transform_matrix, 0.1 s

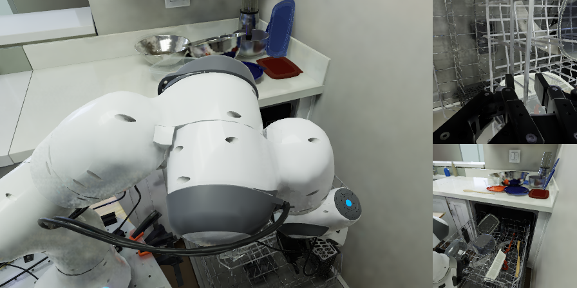R 520 -145 -233, 11 41 -91, 24 87 42, 30. Camera 50 -420 547, 45 63 -64, 81 -59 -1
matrix: -0.964 0.242 0.107 0.520 0.265 0.874 0.407 -0.145 0.005 0.420 -0.907 -0.233; gripper: 0.030

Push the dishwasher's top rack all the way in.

matrix: -0.964 0.244 0.106 0.518 0.266 0.875 0.405 -0.144 0.006 0.419 -0.908 -0.233
